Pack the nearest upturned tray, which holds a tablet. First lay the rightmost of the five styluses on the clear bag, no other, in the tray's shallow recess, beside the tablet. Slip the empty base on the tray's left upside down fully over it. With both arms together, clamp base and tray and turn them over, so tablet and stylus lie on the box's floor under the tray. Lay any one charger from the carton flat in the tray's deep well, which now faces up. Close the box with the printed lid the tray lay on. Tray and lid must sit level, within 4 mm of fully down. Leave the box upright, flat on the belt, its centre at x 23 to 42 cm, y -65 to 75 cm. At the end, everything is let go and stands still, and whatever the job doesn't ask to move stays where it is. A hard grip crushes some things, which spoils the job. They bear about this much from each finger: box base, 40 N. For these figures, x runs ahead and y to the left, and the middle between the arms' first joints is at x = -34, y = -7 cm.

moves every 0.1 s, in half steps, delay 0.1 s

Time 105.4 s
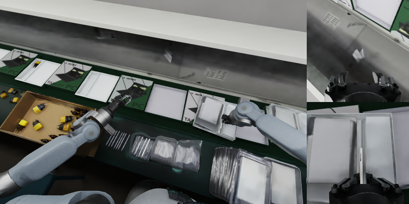C559 R607712339510596525592500460014e631605243 L469658362554517583425555537060e367621236

R465442506508482500515 L535518475521506530500
R446462507514474497512 L533520476520506530500
R436476507516468498500 L533518476521506530500
R425488503515464501500e500478492 L531518476521506530500
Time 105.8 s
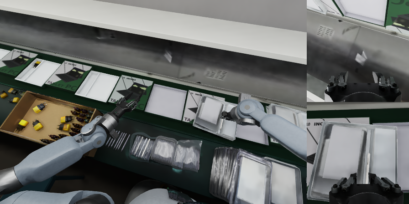C559 R598703341507594535597501476029e632601240 L474661358553515584417529547060e368619241

R431490504515466501500e499474494 L531520476520506530500
R433494504515466501500 L531516476521506530500
R429498503515466503500 L533516476522506532500
R433504502513466503500 L531518476520506532500
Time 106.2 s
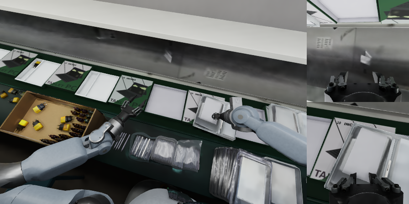C559 R584701343496588547600503504029e632599239 L481664354553514584415497553060e369618249

R433506502511464504500e495484505 L531518476520506530500
R436506501509464504500e490478511 L529518477521506530500
R439504504509464504500 L529518477522506532500
R441508504509464504500 L529518477520506532500
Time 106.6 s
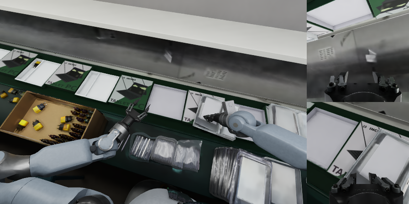C559 R572702344482585550596504526029e631598240 L486667350553512584420473554060e371617257

R443512503507462504500 L529516477520506532500
R445514503505462505500e484486526 L529516477521506530500
R448512506507464503500e479482532 L529516477521506530500
R452512505506464501500 L527518477520506532500
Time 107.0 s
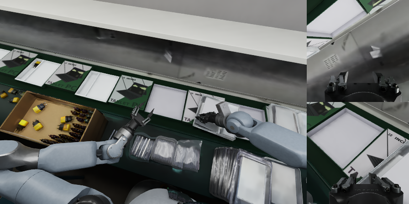C559 R560704345467581548585504552029e629598244 L492670346553511584432447550060e374617266

R454512505505462503500 L527514477522506532500
R456518504502462501500 L527514477522506532500
R458518506502464501500 L527516477521506530500
R454518507502462501500 L517508486512502518500e524494542
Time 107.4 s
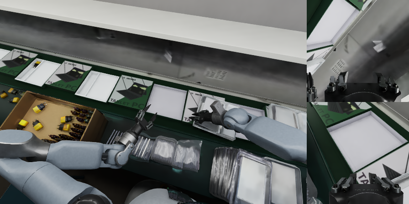C559 R550707346453579539568504573029e625598251 L497673342554510584448425542060e378618275

R457522508502462501500 L507504494e514490523
R455524509504464501500 L502494500
R452526507504464501500 L502494500
R454530507502468501500 L500494500
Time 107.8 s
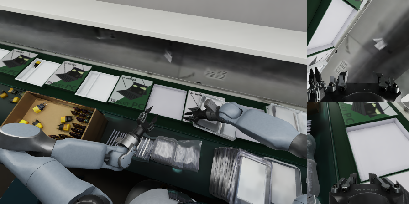C559 R540711347442577528545502589029e618601260 L498674341554511584450424542060e381618279

R461528509500474500500 L500494500
R471524507500480500500
R483512506502490500500 Le506488509
R488514503500496500500 Le507488511
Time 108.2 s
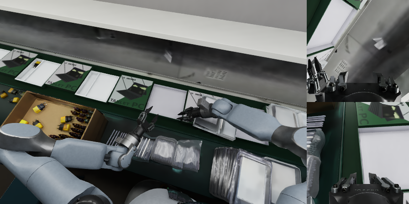C559 R533715349439577520532501595029e612605267 L497674341553511584450424541060e381617279

R486514501500494500500
R484516500500494500500
R488512501
R490510500500496500500
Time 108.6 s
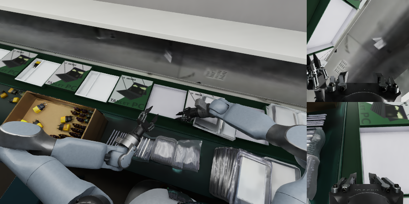C559 R531718349439577519530501595029e610607269 L498674341554511584450424541060e381616280

R488510501
R488510501500496500500
R489508498498496500500 Le509488512
R493504497 Le507488511
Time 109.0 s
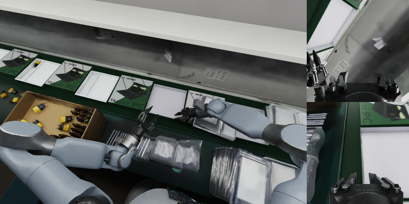C559 R529720350438576517528501596029e608609271 L498674341553511584450424541060e382616280

hold
hold
hold
hold
